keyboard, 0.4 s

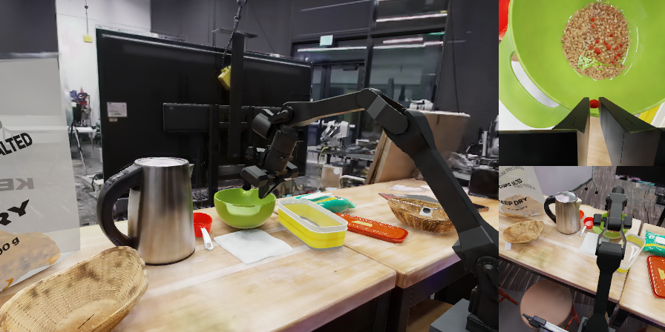R 48 224 806, -28 93 25, 66 -1 75, 5. Camera 339, 1 18 98, 100 -5 0

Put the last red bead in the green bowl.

> a30 f57 w46 i2 e4 j3 x5
